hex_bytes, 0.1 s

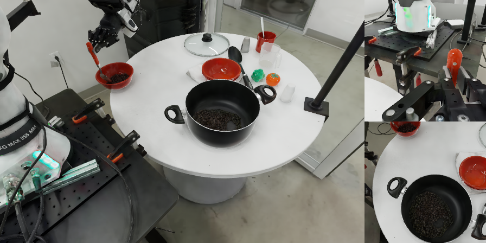R -334 379 675, -32 22 -92, -94 0 33, 15. Camera 579, -3 76 65, 100 4 0

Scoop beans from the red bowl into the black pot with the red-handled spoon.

7C180280D8098357F7FFF
